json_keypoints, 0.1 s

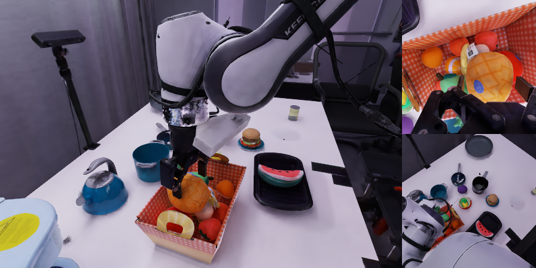R 650 130 128, -3 1 -100, 33 94 0, 86. Camera 505 507 494, 26 -83 -50, -95 -30 -1
{"arm": {"points": [653.8, 128.9, 248.2, 632.7, 80.7, 128.1, 667.7, 180.3, 128.4]}}

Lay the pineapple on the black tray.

{"arm": {"points": [661.4, 131.9, 219.7, 643.5, 82.2, 99.8, 677.7, 181.6, 99.6]}}
